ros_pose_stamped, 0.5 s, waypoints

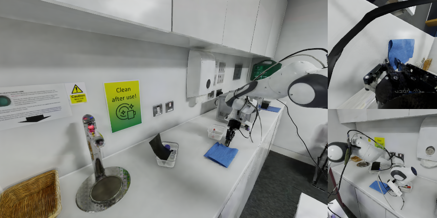R 524 -171 22, -7 60 -79, -10 79 61, 25. Camera 227 584 497, 75 -58 -31, -62 -79 -1
pose: {position: {x: 0.5239, y: -0.1711, z: 0.0221}, orientation: {x: 0.060, y: -0.945, z: -0.321, w: 0.019}}
gripper: {position: 0.0253}

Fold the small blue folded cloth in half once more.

pose: {position: {x: 0.5239, y: -0.1711, z: 0.0241}, orientation: {x: 0.060, y: -0.943, z: -0.325, w: 0.020}}
gripper: {position: 0.0003}
